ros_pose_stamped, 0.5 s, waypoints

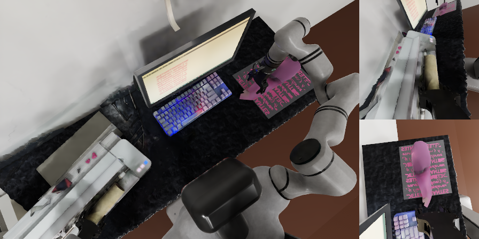R 295 -440 113, 0 1 -100, -99 12 0, 63. L 215 352 90, 49 -41 -77, -86 -33 -37, 54. Camera 127 49 934, 25 -17 -95, -55 -83 0
right_pose: {position: {x: 0.2954, y: -0.4395, z: 0.1129}, orientation: {x: -0.663, y: 0.748, z: 0.003, w: 0.003}}
right_gripper: {position: 0.0634}
left_pose: {position: {x: 0.2149, y: 0.3517, z: 0.0898}, orientation: {x: 0.743, y: -0.577, z: 0.339, w: 0.011}}
left_gripper: {position: 0.0540}

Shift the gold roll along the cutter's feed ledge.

right_pose: {position: {x: 0.2955, y: -0.4394, z: 0.1127}, orientation: {x: -0.664, y: 0.748, z: 0.003, w: 0.003}}
right_gripper: {position: 0.0642}
left_pose: {position: {x: 0.1853, y: 0.3784, z: 0.1400}, orientation: {x: 0.743, y: -0.578, z: 0.338, w: 0.011}}
left_gripper: {position: 0.0547}
